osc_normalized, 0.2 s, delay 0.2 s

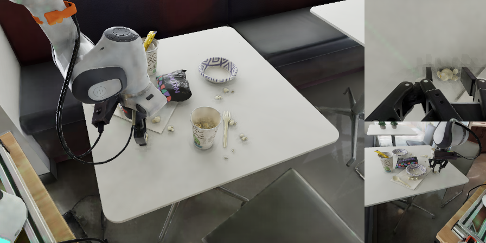R 410 -2 24, 0 -1 -100, 59 81 0, 45. Camera 185 -433 637, 44 49 -75, 75 -66 0

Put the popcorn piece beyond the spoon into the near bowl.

[-0.002, 0.000, -0.005, 0.000, 0.000, 0.000, 0.00]
